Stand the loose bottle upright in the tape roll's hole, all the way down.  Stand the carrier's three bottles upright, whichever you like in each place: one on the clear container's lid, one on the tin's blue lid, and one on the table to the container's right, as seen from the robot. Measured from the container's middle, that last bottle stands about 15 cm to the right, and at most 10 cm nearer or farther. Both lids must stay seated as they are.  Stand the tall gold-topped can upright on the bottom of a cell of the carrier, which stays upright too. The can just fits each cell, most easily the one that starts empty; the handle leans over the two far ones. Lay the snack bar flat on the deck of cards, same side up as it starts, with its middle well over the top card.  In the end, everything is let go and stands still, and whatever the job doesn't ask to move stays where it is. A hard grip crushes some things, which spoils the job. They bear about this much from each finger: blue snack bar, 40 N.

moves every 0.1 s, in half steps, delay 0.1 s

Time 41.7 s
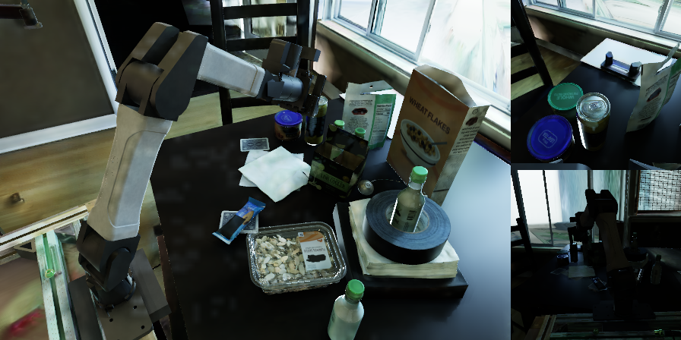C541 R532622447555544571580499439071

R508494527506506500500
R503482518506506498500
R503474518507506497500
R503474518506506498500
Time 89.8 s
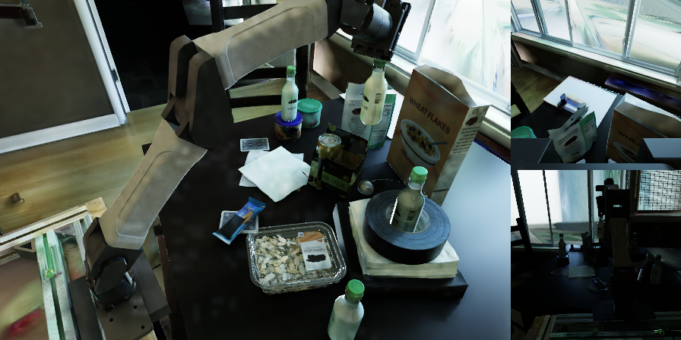C541 R567577419560538570576500435023

R559484409512496491490
R528474427510492488490
R496470446508488486490
R450448448507486484490
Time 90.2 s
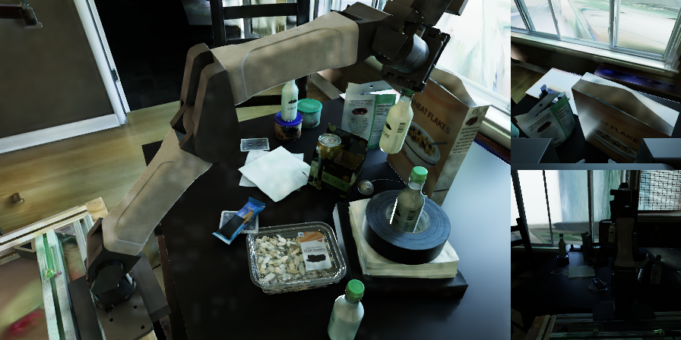C541 R576585400561543566572505430023

R423410446508486477490
R400386425508488471490
R395382410509490467490
R400406395507512467490
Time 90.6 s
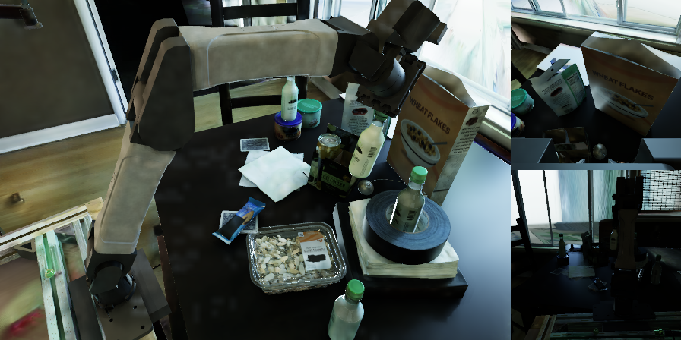C541 R559589390555551566573509433023

R407440392504532471490
R410474393500548477490
R416490389499560481490
R427490387502566482490
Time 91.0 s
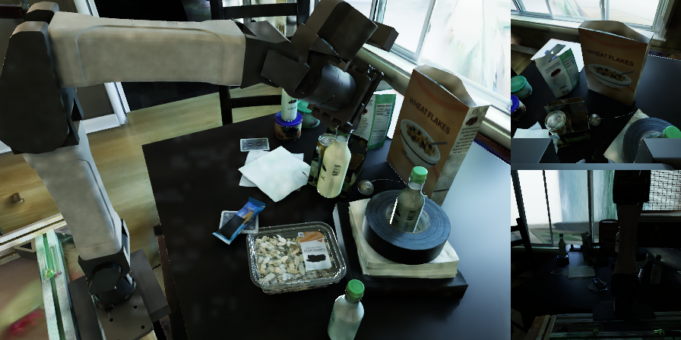C541 R538587371565551556563505423023

R434486388502568482490
R459482409503560480490
R478484427504554481490
R495506448504538483490
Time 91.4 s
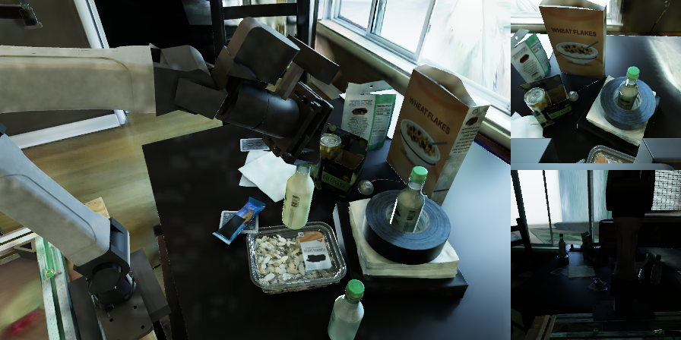C541 R522591355578552534540501408023

R500528461505526485490
R508538476505514485490
R517532487506508483490
R530498495507506478490
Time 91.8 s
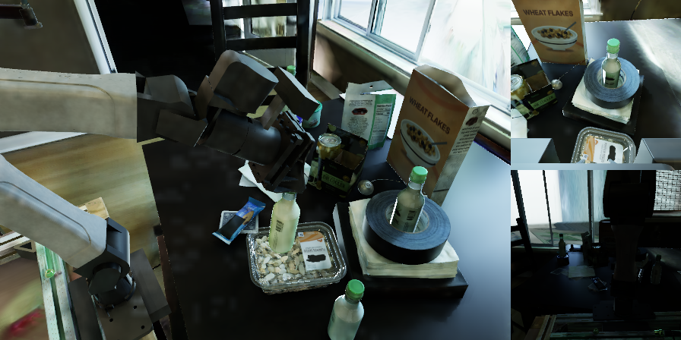C541 R516602350579556524530499404023

R536470499507506474490
R537452501509506473490
R535452502508506476490
R528460500507504478490
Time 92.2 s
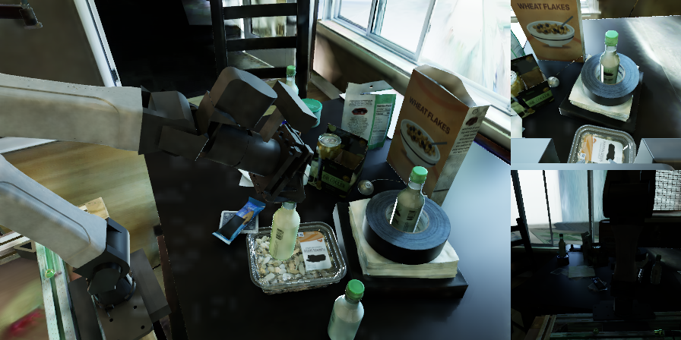C541 R517605349581554523529499404023

R525462499507504480490
R523466500506504483490
R517472500505502485490
R511492500503502490490
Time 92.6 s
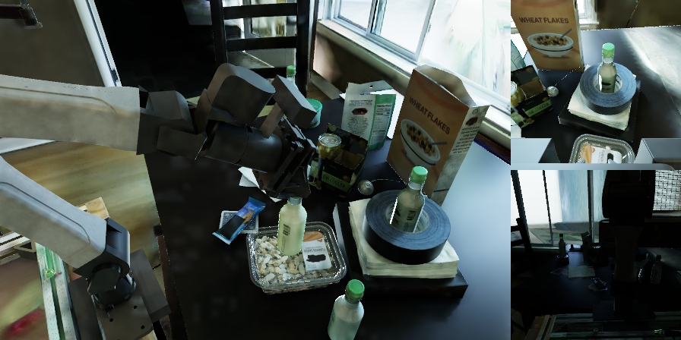C541 R519601349584549523527499404023

R506508500
R502520499
R500526500
R502526499
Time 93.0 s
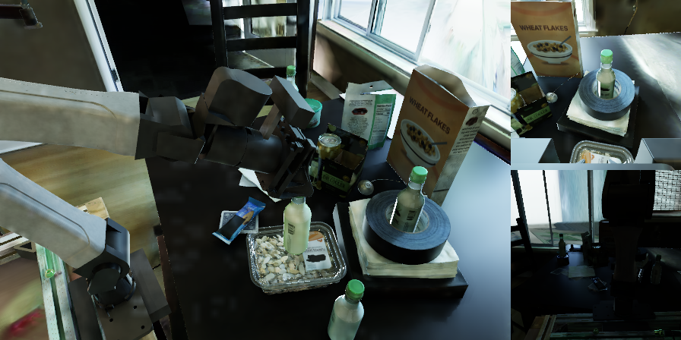C541 R520602349586546523527499404023

R502526499
R503518501
R503512501
R503506501
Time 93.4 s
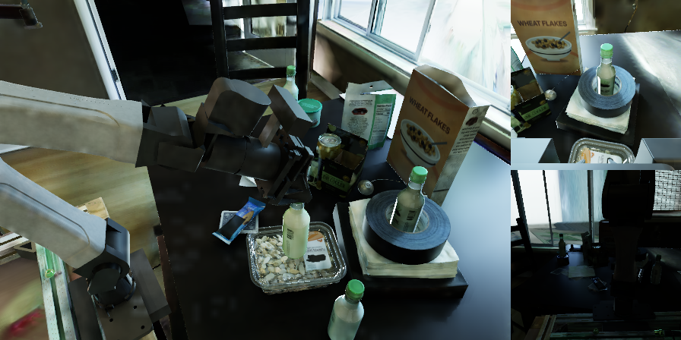C541 R520605349586545523526499404023

R503506501
R500510500
R500510500
R500510500
R500510500
R500510500
R500508500
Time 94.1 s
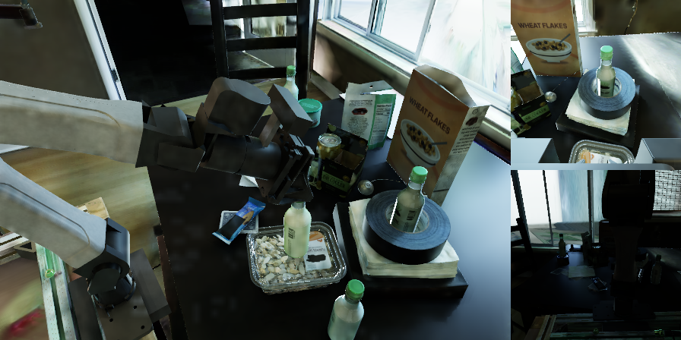C541 R520604349586545523526499404023

R500506500
hold
hold
hold
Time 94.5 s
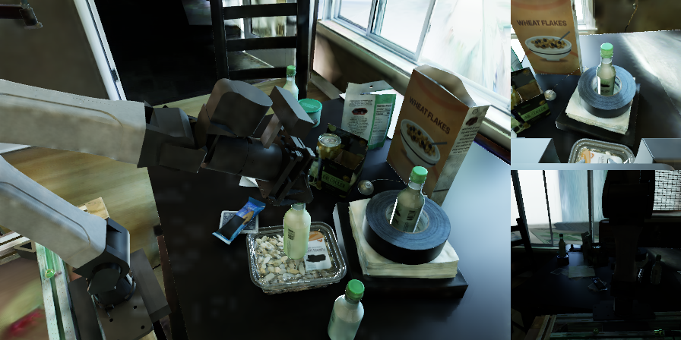C541 R521605349586546523526499404023

hold
R500502500501500502525
R500502500501500502525
R498500501501498502524
R496504501499498503505
R494506500
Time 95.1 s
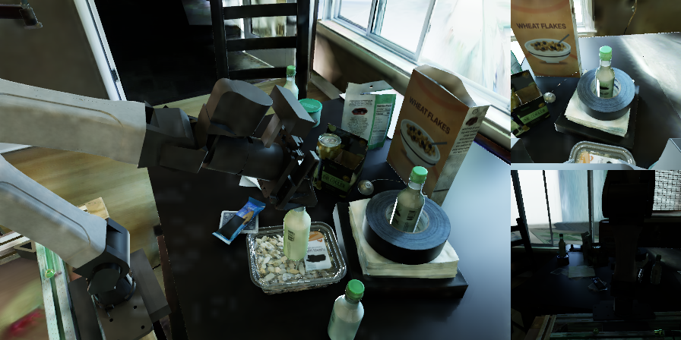C541 R521604349587544523526499403047

R494506500
R494506500
R477472496500500500500
R460436490501500497500
R433414483
R419398478
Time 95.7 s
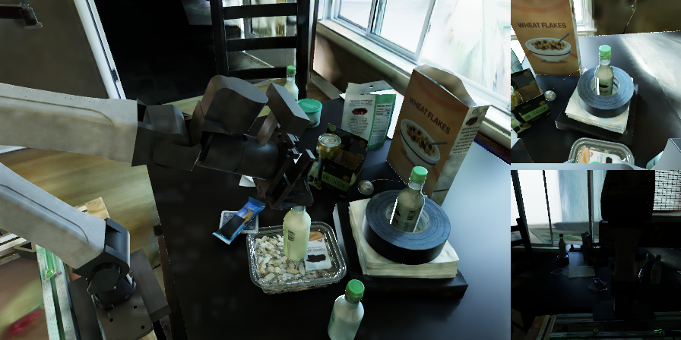C541 R518601348587544523526499403047

R414412477
R414440477496500512500
R435478482495500519500
R453502488494500524500
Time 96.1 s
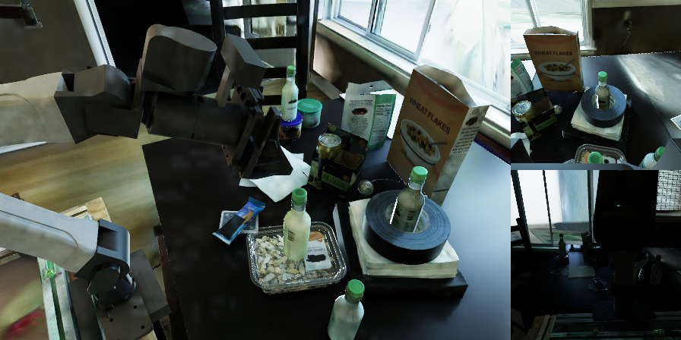C541 R509582345590537524526499403047

R467518491495498521500
R474518495496500517500
R481512496496498512500
R487506499497498508500
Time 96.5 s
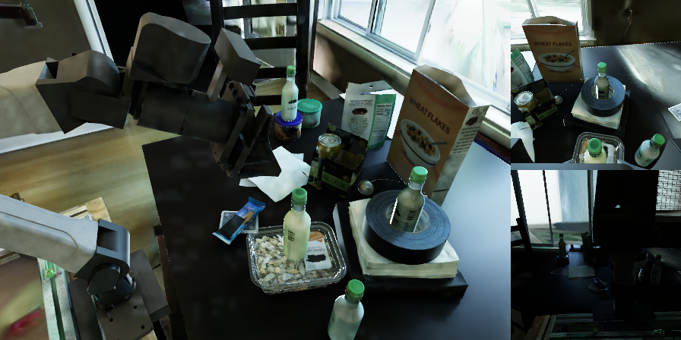C541 R506583344587543523526499403047

R489502498498498505500
R491500499
R492498501
R494498502
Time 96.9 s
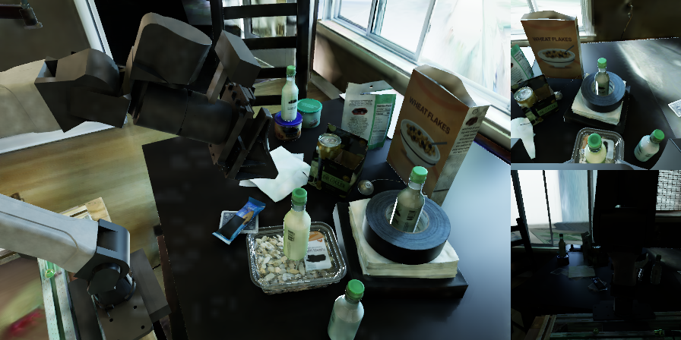C541 R505584344586545523526499403047

hold
hold
hold
hold
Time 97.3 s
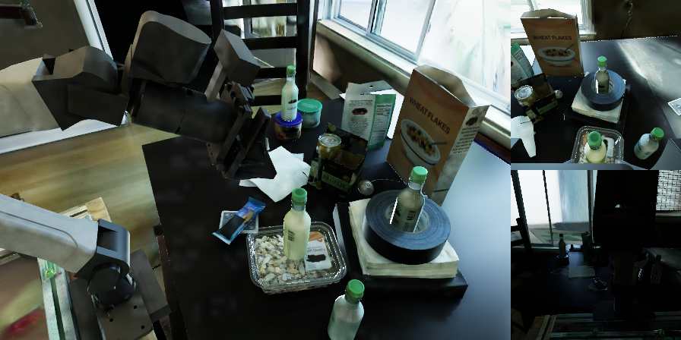C541 R504584344586546522526499403047

hold
hold
hold
hold
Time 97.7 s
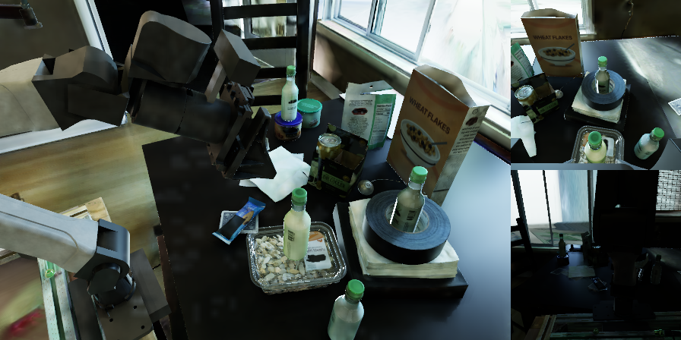C541 R504584344586546523526499403047

hold
hold
hold
hold
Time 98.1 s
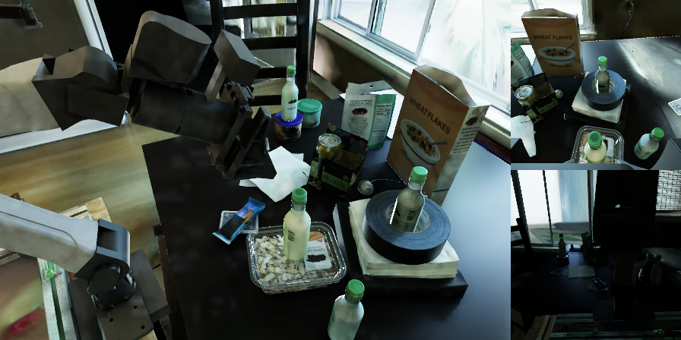C541 R504584344586546523526499403047

hold
hold
hold
hold
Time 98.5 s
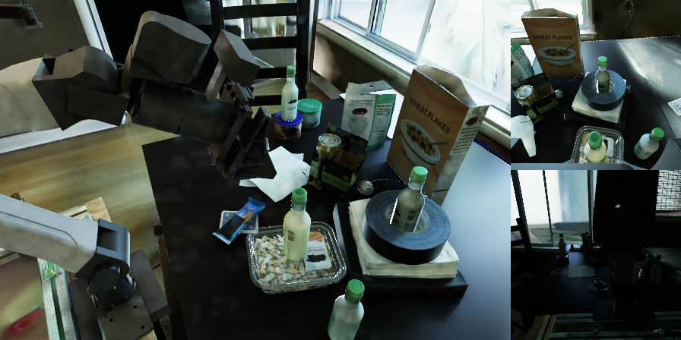C541 R504584344586546523526499403047

done
